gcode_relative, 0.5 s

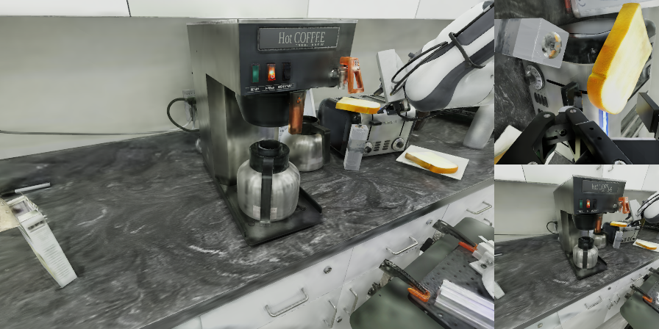R 468 -105 228, 70 -31 -65, 59 -27 76, 58. Camera 43 632 424, 75 -45 -48, -52 -86 -2

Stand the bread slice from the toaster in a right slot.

G91 G1 X29.0 Y-12.3 Z-24.7 A-0.1 B-0.1 C0.9 S58.4
